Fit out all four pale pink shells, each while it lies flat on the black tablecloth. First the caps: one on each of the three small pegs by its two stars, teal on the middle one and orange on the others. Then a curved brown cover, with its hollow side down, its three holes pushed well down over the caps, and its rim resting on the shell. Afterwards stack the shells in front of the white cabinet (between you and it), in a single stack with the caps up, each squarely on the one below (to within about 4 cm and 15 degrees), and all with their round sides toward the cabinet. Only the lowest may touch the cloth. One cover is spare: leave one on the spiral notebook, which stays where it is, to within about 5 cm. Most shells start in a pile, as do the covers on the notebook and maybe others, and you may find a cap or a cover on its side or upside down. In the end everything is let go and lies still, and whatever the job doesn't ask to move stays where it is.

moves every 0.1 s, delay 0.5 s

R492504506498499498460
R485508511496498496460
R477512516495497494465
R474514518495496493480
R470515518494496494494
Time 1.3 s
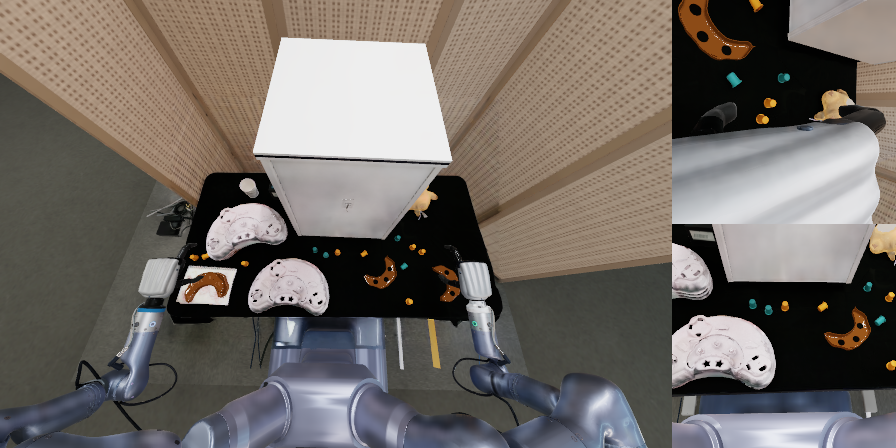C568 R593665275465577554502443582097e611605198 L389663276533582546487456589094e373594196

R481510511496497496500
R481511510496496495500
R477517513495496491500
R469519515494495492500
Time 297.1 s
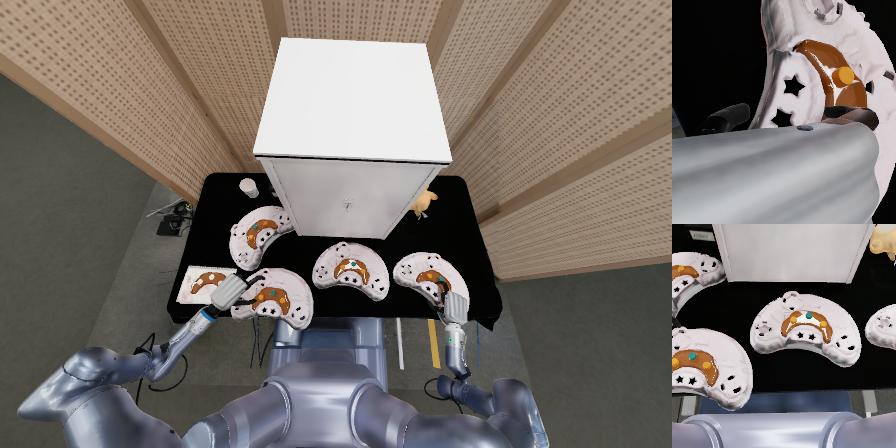C568 R604715253464583543541473587071e598633187 L431693256558582501538473588074e382615213

R502492503
R502495503
R501496502
R501496502
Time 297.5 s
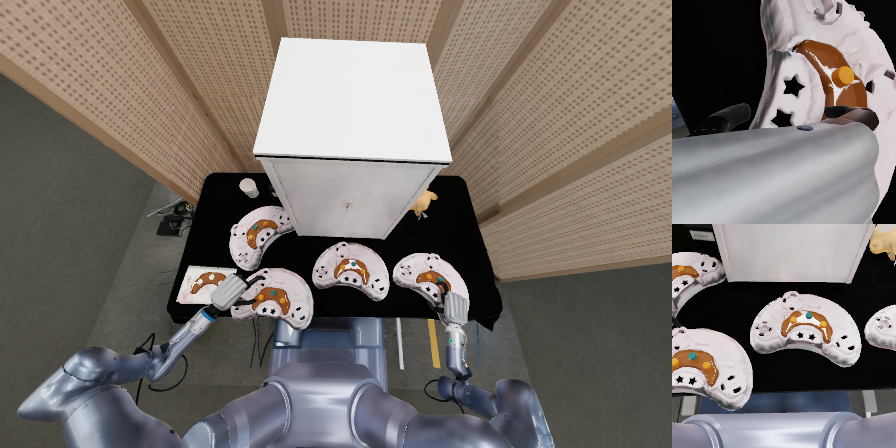C568 R603714253463583542541474587071e599632187 L431693256558582501538473588074e382615213

R501496502
R501497502
R501498501
hold
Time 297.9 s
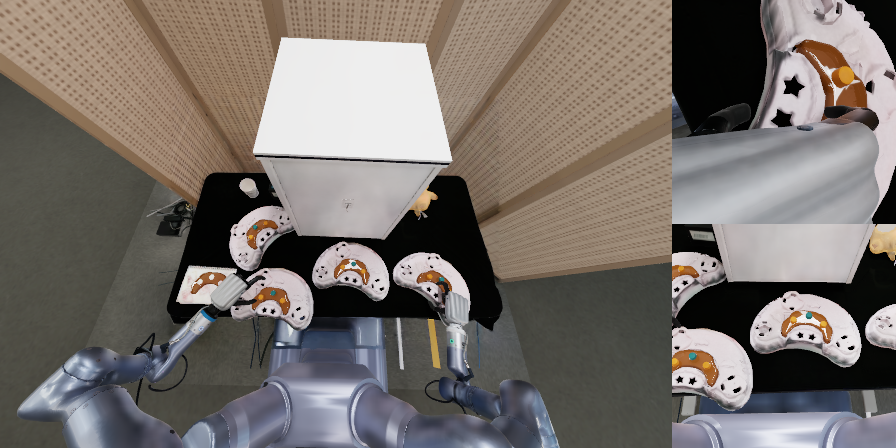C568 R603713253463583542541474587071e600630187 L431693256558582501538473588074e382615213

hold
hold
hold
R499497501501499500490
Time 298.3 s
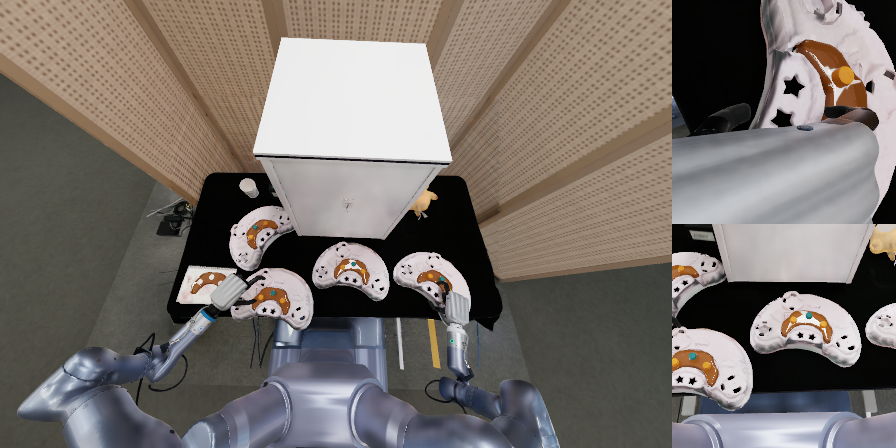C568 R603712253464583542541473587071e600630187 L431693256558582501538473588074e382615213

R498494501
R497490500
R496487500501498500490
R484484502503495500490
R472483503503493500490
R470485503503494501490
R471488502503494500490
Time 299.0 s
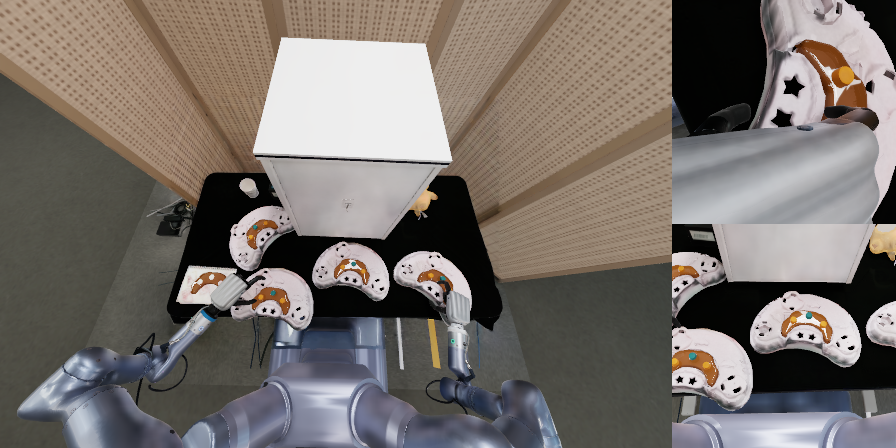C568 R603710253464583543541472587071e601629188 L431693256558582501538473588074e382615213

R467490502502494500490
R463491503502493501490
R462492503501493501490
R462494503501494501490
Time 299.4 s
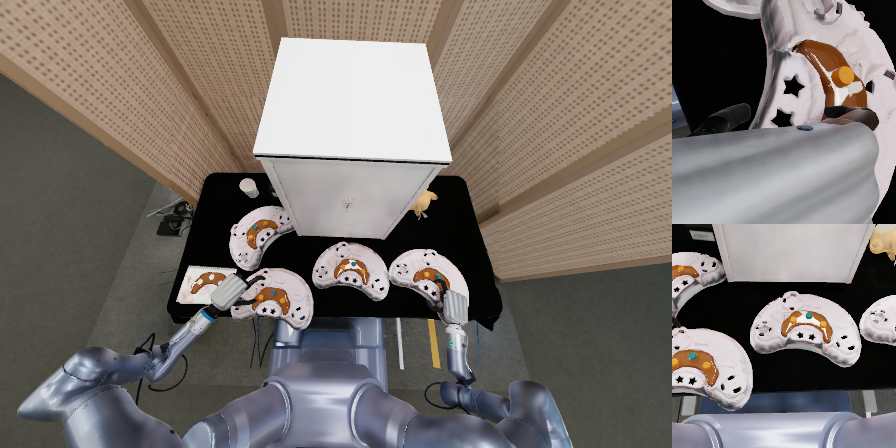C568 R596704254461581543535469589071e603627188 L431693256558582501538473588074e382615213

R461494503501494501490
R476497501500496501490
R476496502500496501490
R469497503500495500490
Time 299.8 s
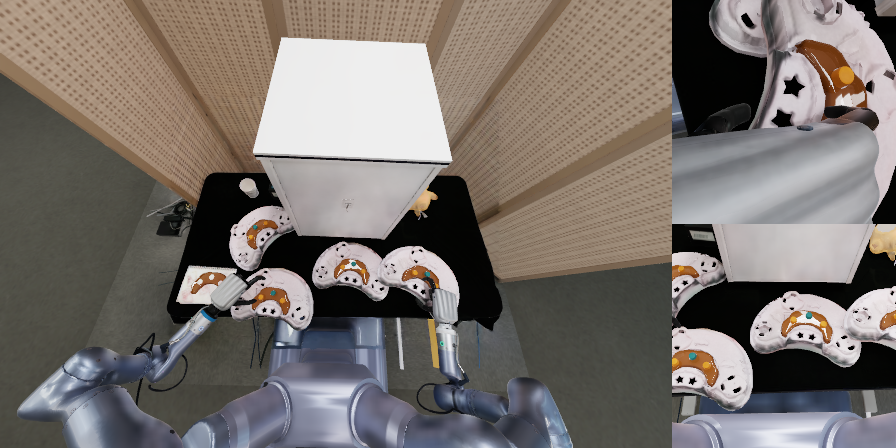C568 R583699255458581542526466590071e603627190 L431693256558582501538473588074e382615213

R461495503501494501490
R461497503500494501490
R461497503499494501490
R460498503499493501490
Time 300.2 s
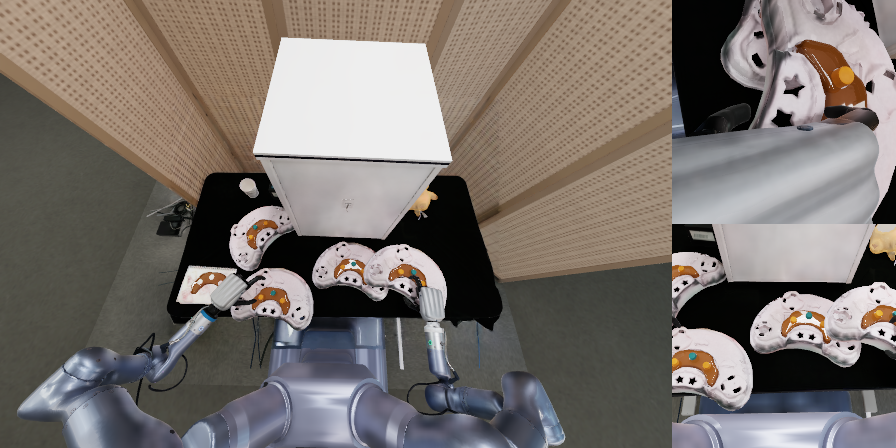C568 R571697256456580540520466592071e602628192 L431693256558582501538473588074e382615213

R475499502500496502490
R475499502500496501490
R468500503499495500490
R460499504499493502490
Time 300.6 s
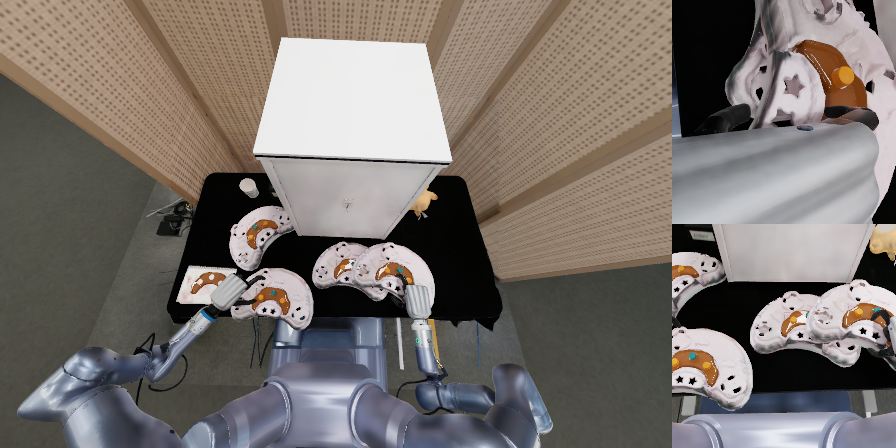C568 R558696258454581537513465593071e599631195 L431693256558582501538473588074e382615213

R461501504498493501490
R464503504498494500490
R467503503498494501490
R474502502499495501490
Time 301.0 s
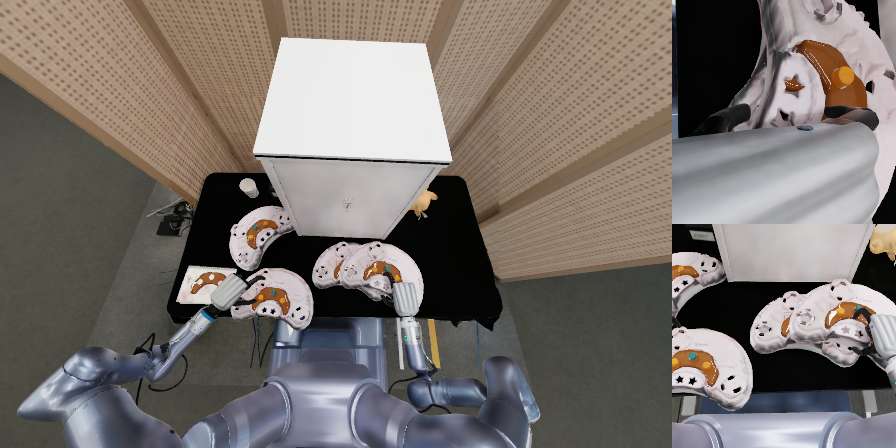C568 R546696259452581533506466594071e597633199 L431693256558582501538473588074e382615213

R480503502499496501490
R483505502499496501490
R486505503499496500490
R488503502499497500490
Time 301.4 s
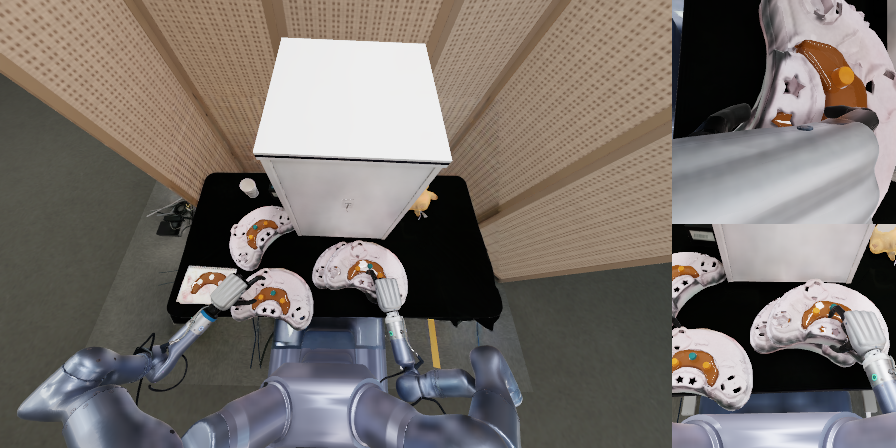C568 R532696261449582527498468595071e592636203 L431693256558582501538473588074e382615213

R490503501499498501490
R492503500
R495504501499498500490
R496506502
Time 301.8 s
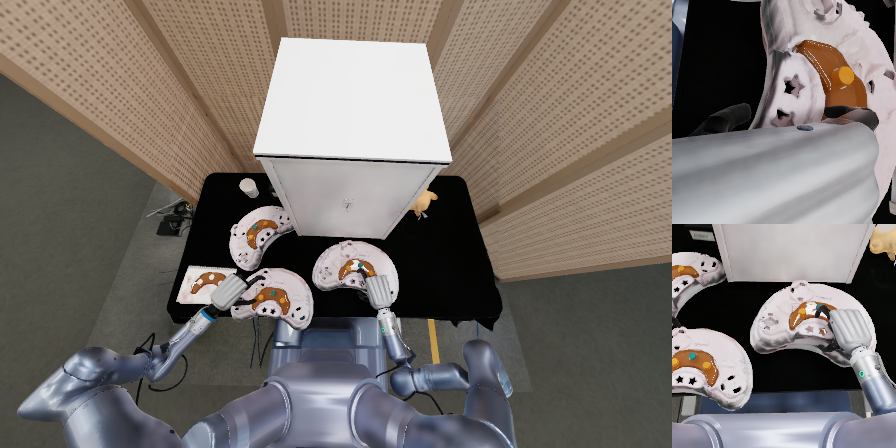C568 R525698262447582523493469595071e590638206 L431693256558582501538473588074e382615213

R498507502
R498505501
R497502499
R497500499
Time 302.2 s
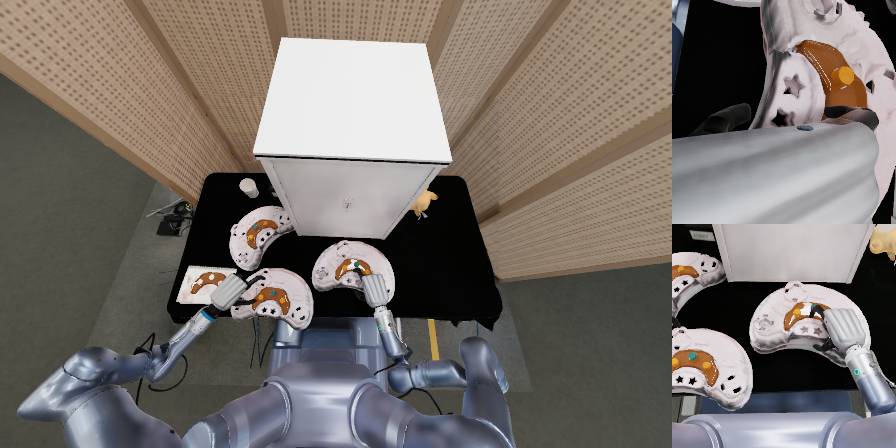C568 R522699263447582521491470595070e588638207 L431693256558582501538473588074e382615213

R497500499
R497500499
R497500499
R498500499
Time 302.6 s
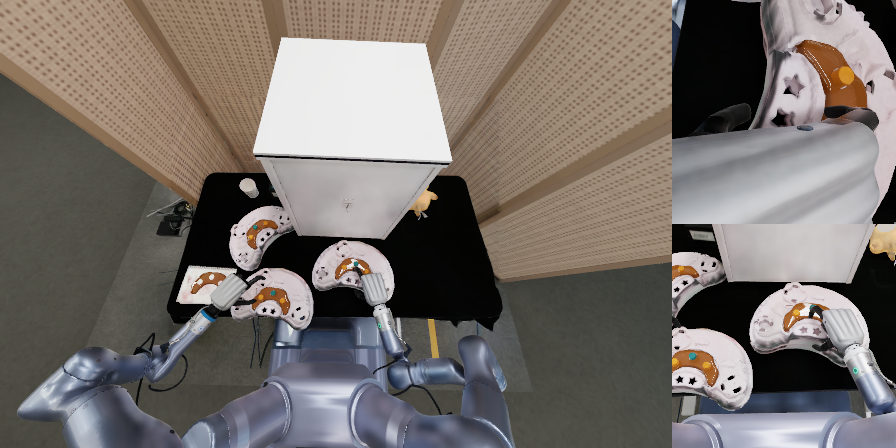C568 R523701264447582520490470595070e588638208 L431693256558582501538473588074e382615213

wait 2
R497504500499502501490
R496507500499503501490
R499506500499503500490
R502506501
R503507501
R502506500
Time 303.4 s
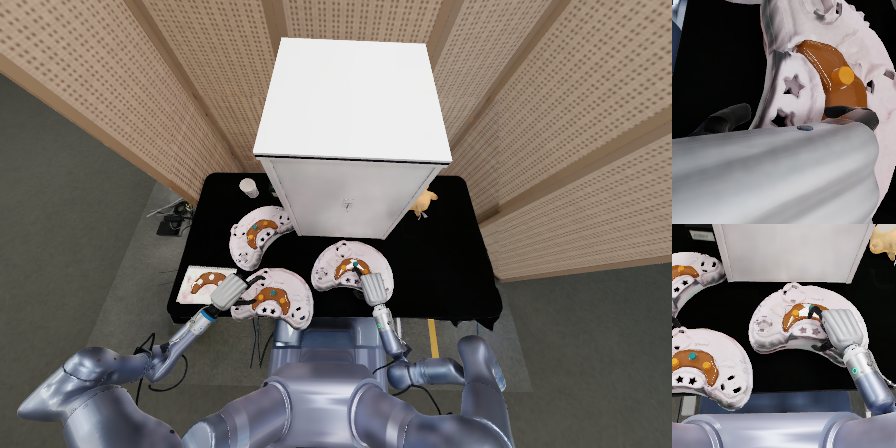C568 R522701264446582520490471595070e587639208 L431693256558582501538473588074e382615213

R501506500
R501507500
R502505500
R501502499
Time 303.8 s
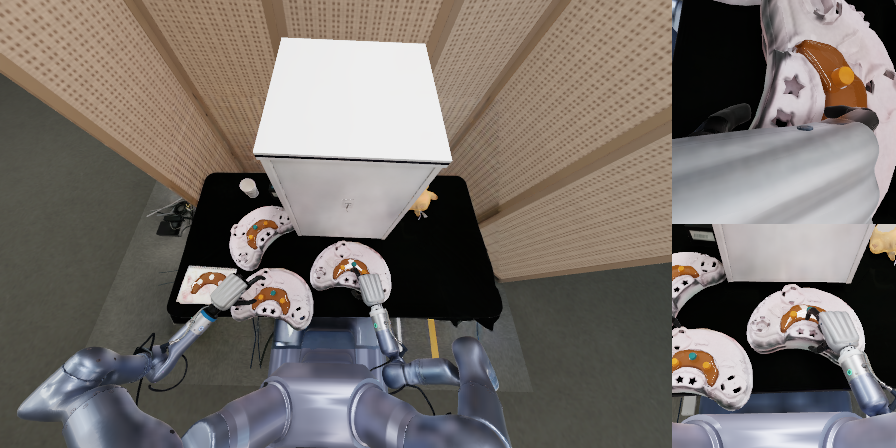C568 R520703264446582521493471596070e585641207 L431693256558582501538473588074e382615213

hold
hold
hold
hold
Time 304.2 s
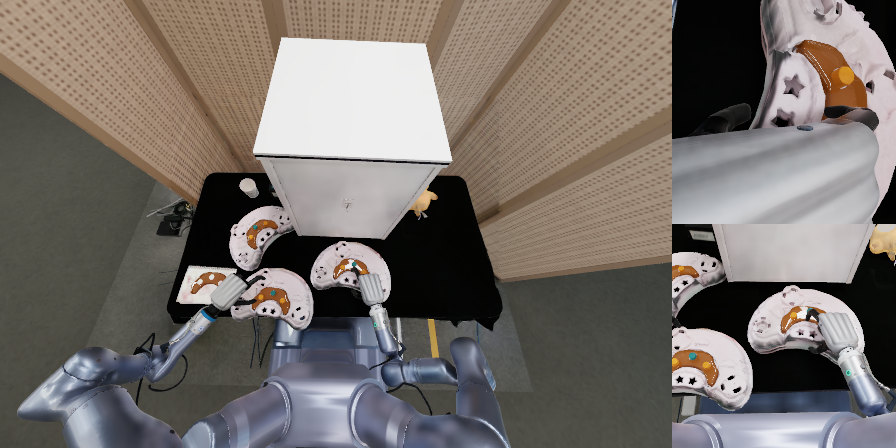C568 R521706264447582521493471596070e584642207 L431693256558582501538473588074e382615213

hold
hold
hold
R502502503
R503503505
R502502504
R501500502
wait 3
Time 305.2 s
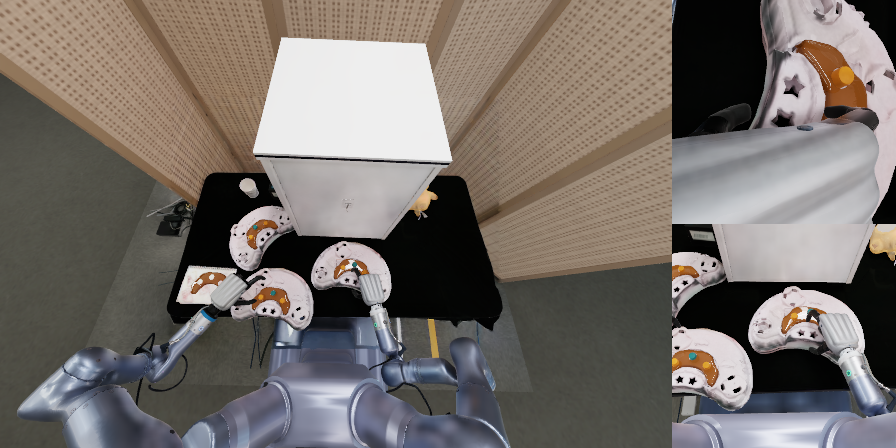C568 R521706264447582521493472596070e584642207 L431693256558582501538473588075e382615213

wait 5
R500500500500500500514 L501504493501500499500
R500500500500500500512 L503508486
R500500500500500500509 L505513477
L504515473500501499500
L505516473
L506516476
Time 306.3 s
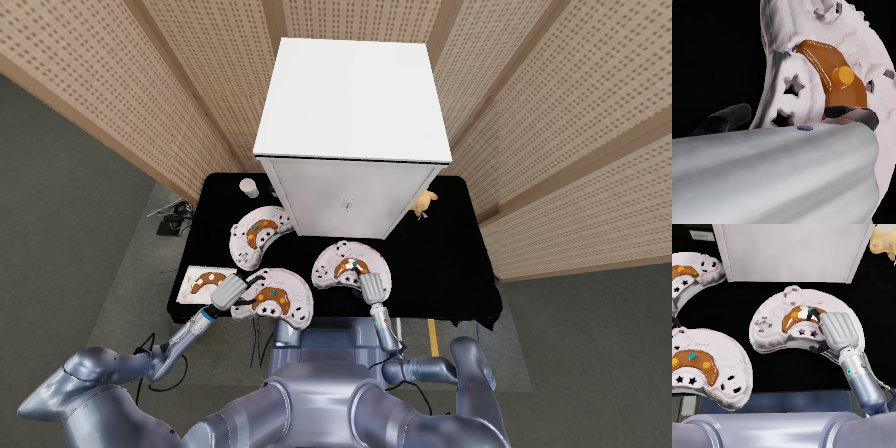C568 R522707265447582521493472596070e584642207 L431693256558582501538472588075e382616213

R499490500 L506515480
R499479500 L505515483
R502480502 L504513489
R505488502 L504511492
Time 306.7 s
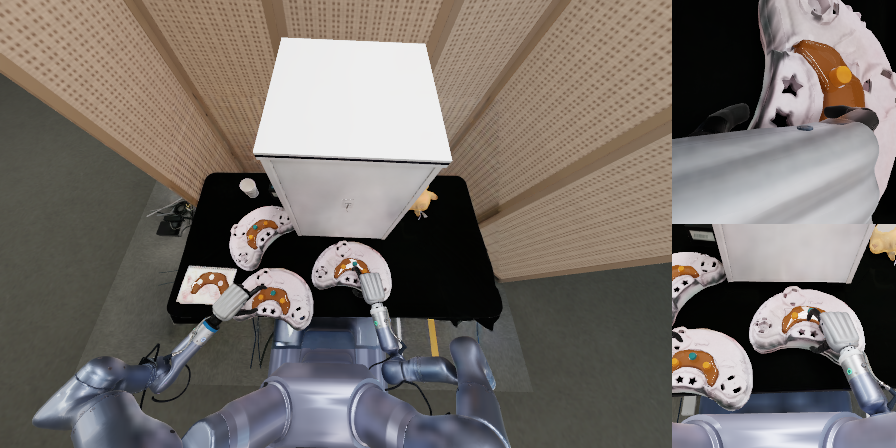C568 R522706265447582521493471596072e584641207 L432698247558581501538471588075e383622207

R517492507499499497500 L503508496
R528491513498498495500 L503507497
R528492514499498495500 L502505498
R527495512498497495500 L501503499
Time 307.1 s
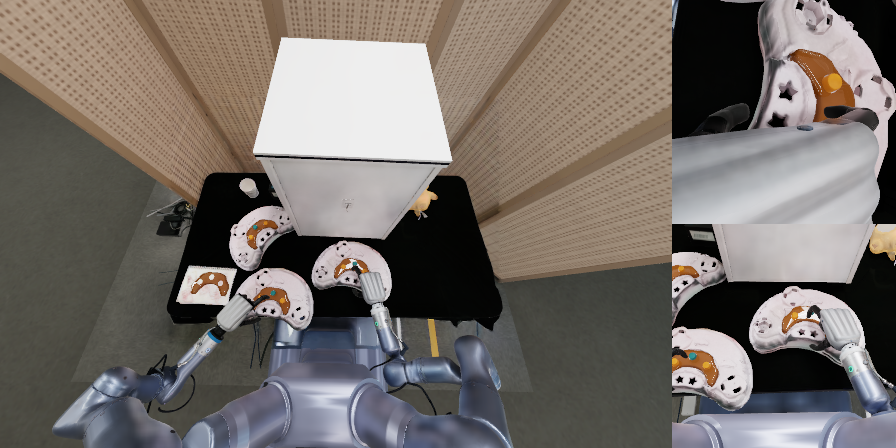C568 R521701265447582520493471596072e587639208 L434705240558581501538471588075e385628202

R530498512496496495500 L501503499
R534498515497497494500 L501503499
R522499509498498495500 L501502499
R522499508497497495500 L501501500
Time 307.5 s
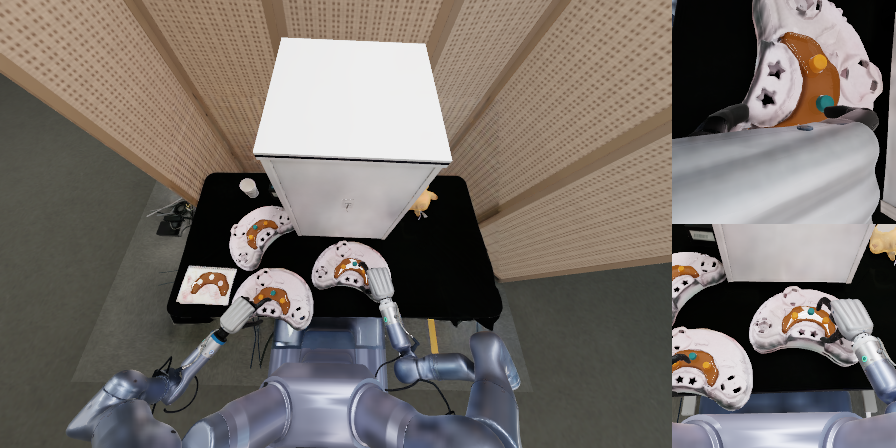C568 R529697269450584519490473596072e593632212 L435708238558581501539471588075e388632199

R527500510495496494500 L501502500
R536500513496496492500 L501502499
R523501508497497495500
R523499506496496494500 L501501500
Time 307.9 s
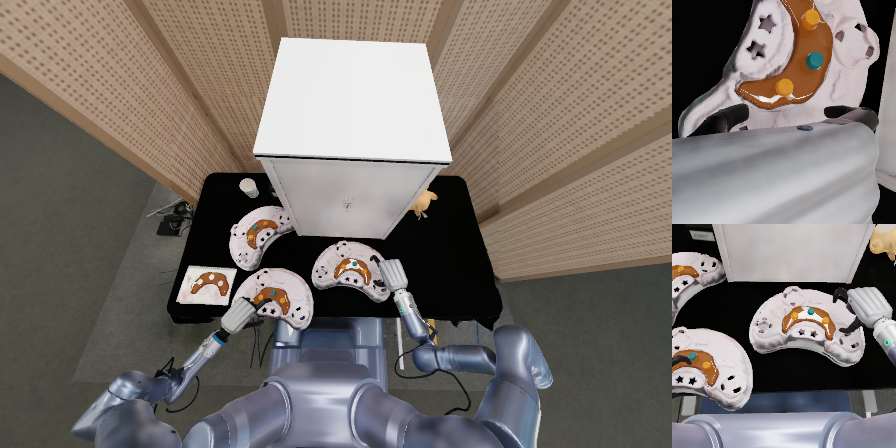C568 R541696274455588513485478596072e599620216 L435709238559581501539471588075e389633198

R524498506495495494500
R527497508496496493500
R520499505496497494500
R516499504497498495500
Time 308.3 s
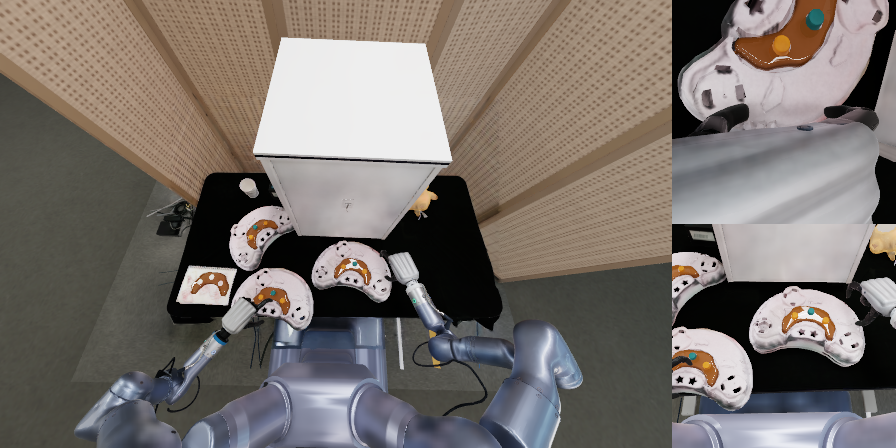C568 R552696278461592506479484596072e602609220 L435710238559581501538471588075e389634198

R510500502499499498500
R508499501499498498500
R508499500498498498500
R509498502498499497500
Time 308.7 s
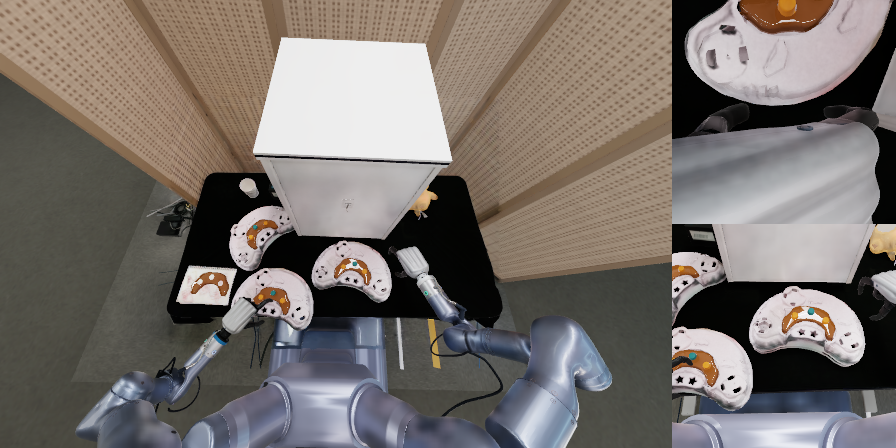C568 R561695281468595499473492596072e603599222 L435710238559581501539471588075e389634198

R508499501498499497500
R507498500 L500501500
R507499500498499498500
R507499501
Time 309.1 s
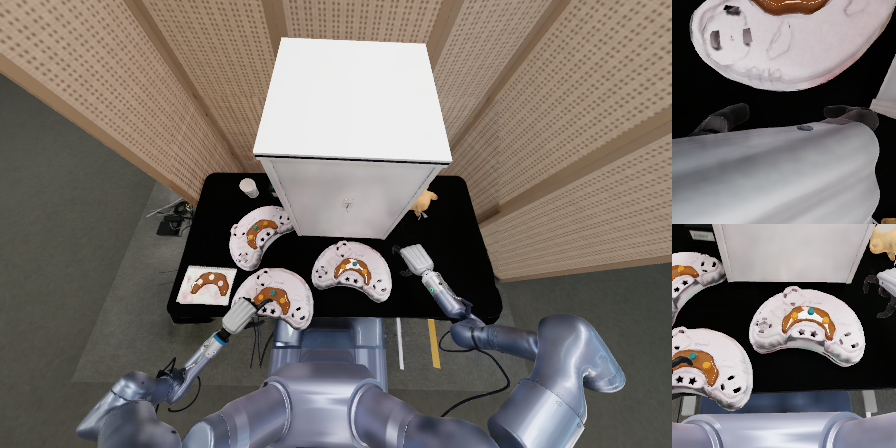C568 R565694282472596496470496595072e603595223 L436710238559581501538471588075e390635198

R504499501
R502501499
hold
hold
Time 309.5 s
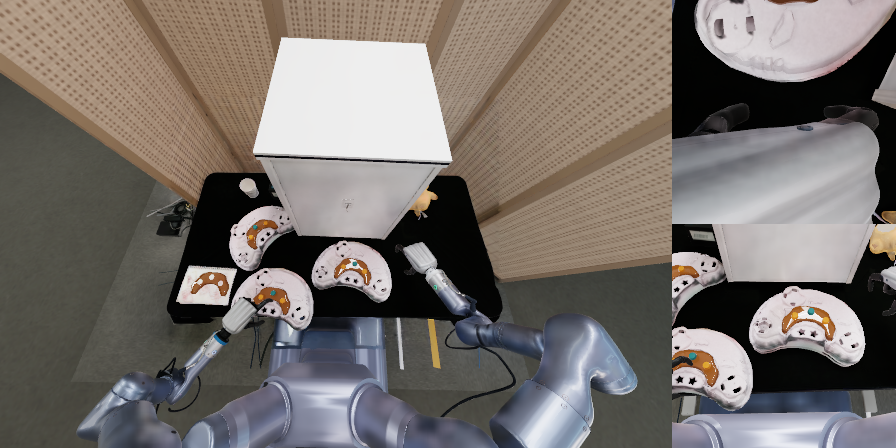C568 R568693282474596493469499595072e603592223 L436711238559581501538471588075e390635198

L500503500500499501500
L500507499
L500509499
L500508500
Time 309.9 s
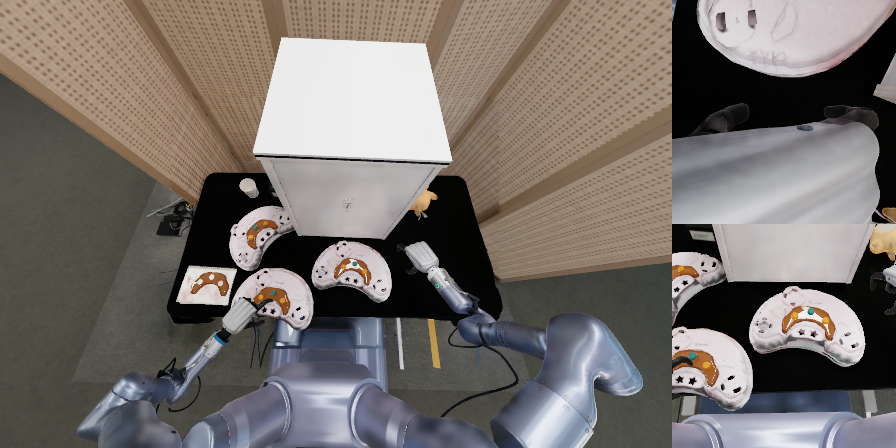C568 R570693283475597492469500595072e603591224 L436711238559581501538471588075e390635198

L500505500
L500504500
L500505500
L501506501
L501505501
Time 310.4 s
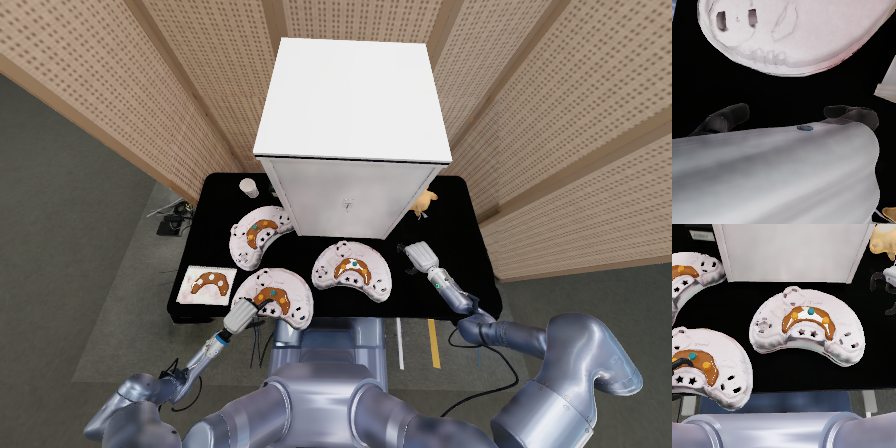C568 R570693283476597492469500595072e603591224 L435713238558581501538472588075e391637196

L500504500
L500504500
L500504500
L500503500
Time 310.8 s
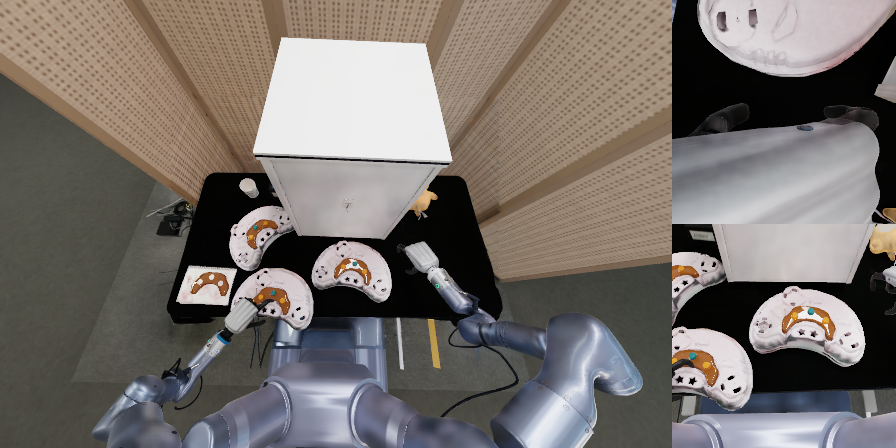C568 R570693283476597492469500595072e603591224 L435715238558581502538471588075e393639195

L500503499
L500504499
L499504499
L499503499
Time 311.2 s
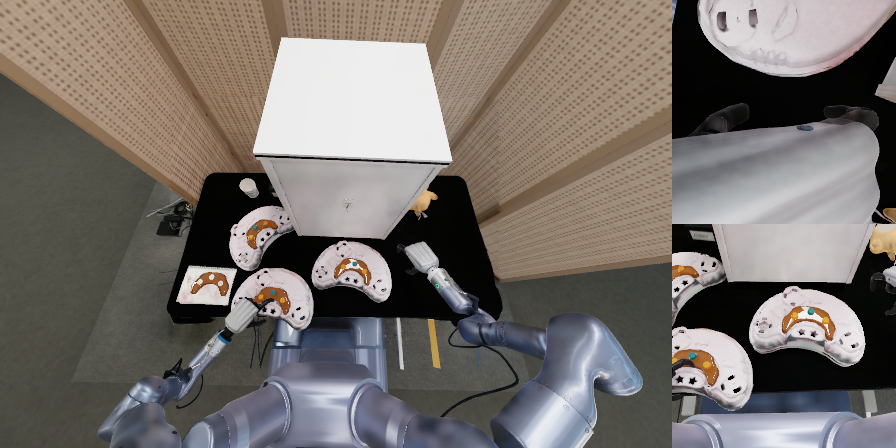C568 R570693283476597492469500595072e603591224 L436715238559581502538470588075e395640194

L500503499
L500503499
L499503499
L499503499
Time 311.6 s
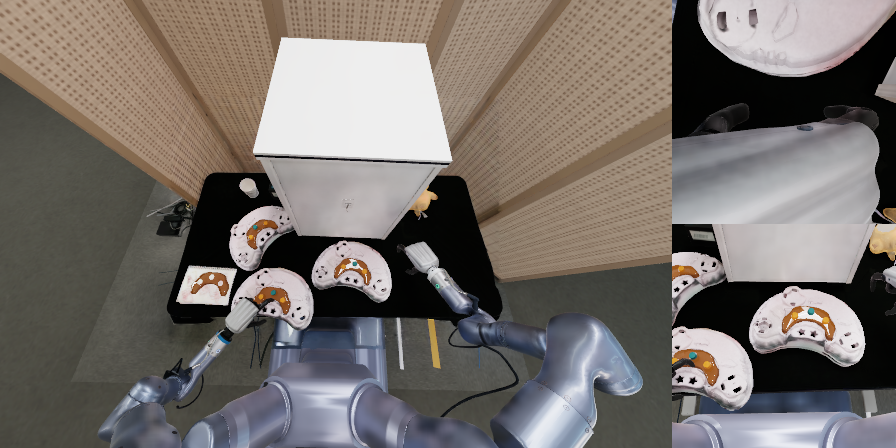C568 R570693283476597492469500595072e603591224 L436715238559581502537470588075e395640194

L499503500
L500503500499500502460
L500503499499500502460
L498504498499501501460
